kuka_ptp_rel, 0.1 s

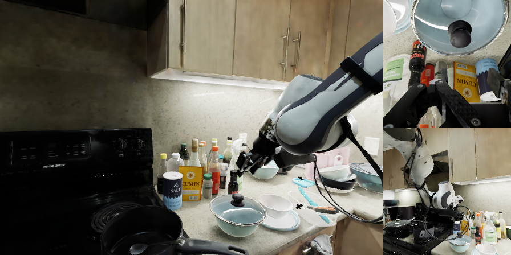R joints -5 0 8 -137 2 172 0, 627 28 228, 55 2 -83, -4 100 0, 56. Camera 175 467 442, 89 -45 -11, -45 -89 3

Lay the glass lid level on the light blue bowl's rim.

END
